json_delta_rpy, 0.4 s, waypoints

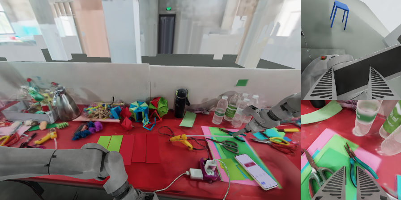R 604 -513 39, 39 18 -90, 42 -91 0, 29. L 110 -6 2, -51 -51 -69, -86 32 39, 100. Base. Camera 42 26 612, 87 0 -49, 0 -100 -1

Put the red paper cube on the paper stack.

{"right": {"position": {"x": 0.2, "y": -0.3, "z": 24.5}, "rotation": {"roll": -0.1, "pitch": 0.1, "yaw": -0.2}, "grip": 0.58}, "left": {"grip": 0.84}}
